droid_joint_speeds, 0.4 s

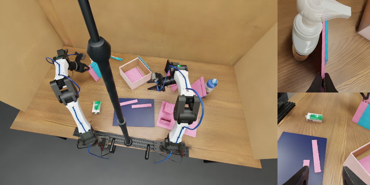R joints 3 107 91 -81 -62 -104, 333 -88 231, -8 88 -46, 98 14 11, 43. L joints 27 132 119 -61 42 40, 502 375 138, 47 -51 -72, -42 -85 33, 4. Camera -126 -47 1003, 46 2 -89, 8 -100 1

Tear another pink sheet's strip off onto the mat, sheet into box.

[0.00, 0.00, 0.00, 0.00, 0.00, 0.00, 0.54, 0.05, 0.00, 0.09, -0.18, -0.01, 0.09, 1.00]
